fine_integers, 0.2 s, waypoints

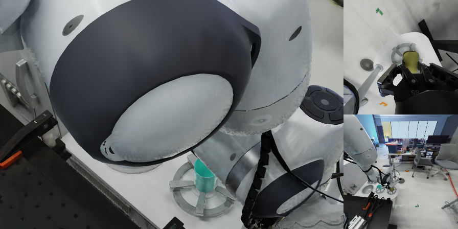R 563 -172 70, -1 0 -100, -85 52 1, 40. Camera 160 -316 885, 44 44 -79, 71 -70 0
56345,-17250,7039,15342,-27299,-94,4038

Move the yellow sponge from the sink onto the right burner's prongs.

57246,-17183,5927,15589,-27289,20,9
